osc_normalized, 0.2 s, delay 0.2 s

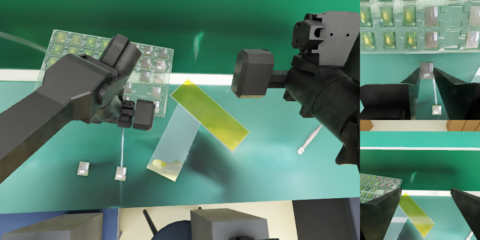R 350 -219 273, 76 2 -65, 2 -100 -1, 85. L 318 70 45, 10 -1 -99, -15 -99 0, 21. Camera 156 -14 590, 27 -13 -95, -3 -99 12

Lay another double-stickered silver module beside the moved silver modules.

[0.000, -0.001, -0.003, 0.000, 0.000, 0.000, -0.97, -0.293, 0.067, -0.030, -0.002, -0.004, 0.000, 0.60]
